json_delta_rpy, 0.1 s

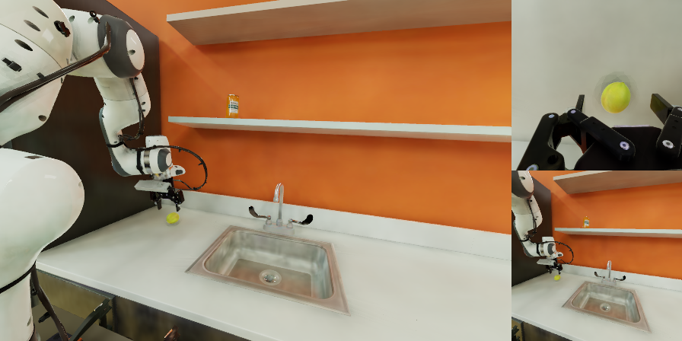R 618 227 84, 22 2 -98, -14 99 -1, 88. Camera -91 -364 423, 96 25 -15, 26 -96 5

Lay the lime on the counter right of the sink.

{"arm": {"position": {"x": 0.4, "y": 0.1, "z": 0.5}, "rotation": {"roll": 0.0, "pitch": -0.2, "yaw": -0.1}}}
